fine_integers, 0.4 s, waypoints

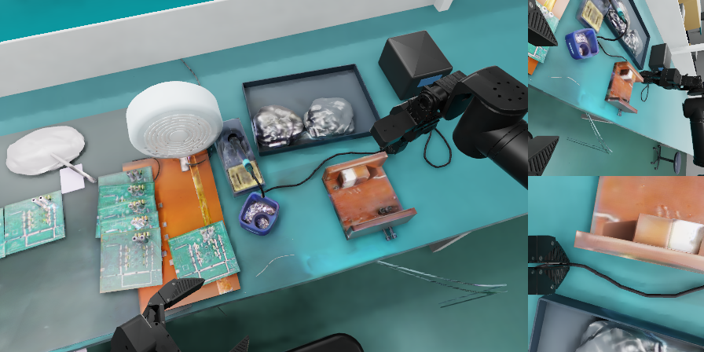R 521 -418 15, 14 0 -99, 97 20 14, 4. L 249 43 155, 35 -77 -53, -91 -41 -1, 108. Camera 165 11 763, 43 -13 -89, -29 -96 0
52063,-41775,1512,19137,23474,1438,382,24907,4333,15512,19927,-12856,11052,10780

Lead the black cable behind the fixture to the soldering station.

52351,-41702,1832,19106,23463,1476,0,24905,4331,15496,19946,-12822,11074,10745
